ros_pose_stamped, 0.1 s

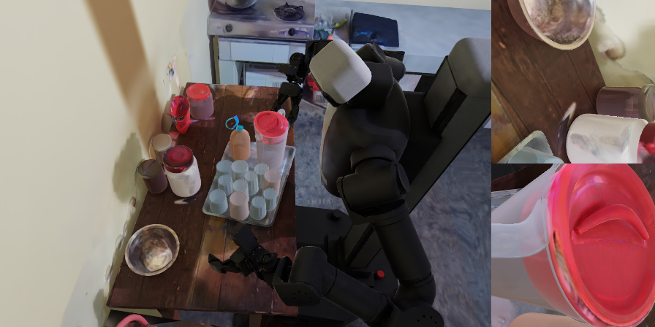R 226 -265 161, 21 70 -68, 89 -43 -17, 50. L 376 279 178, 66 -48 -58, -58 -81 0, 92. Camera 243 688 1150, 8 -59 -80, -99 -13 0
right_pose: {position: {x: 0.2264, y: -0.2648, z: 0.1610}, orientation: {x: -0.793, y: -0.459, z: -0.292, w: 0.275}}
right_gripper: {position: 0.0497}
left_pose: {position: {x: 0.3759, y: 0.2793, z: 0.1782}, orientation: {x: 0.845, y: -0.273, z: 0.439, w: 0.141}}
left_gripper: {position: 0.0921}

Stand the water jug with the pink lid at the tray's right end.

right_pose: {position: {x: 0.2195, y: -0.2949, z: 0.1871}, orientation: {x: -0.795, y: -0.456, z: -0.293, w: 0.274}}
right_gripper: {position: 0.0547}
left_pose: {position: {x: 0.3761, y: 0.2793, z: 0.1781}, orientation: {x: 0.845, y: -0.273, z: 0.439, w: 0.140}}
left_gripper: {position: 0.0924}
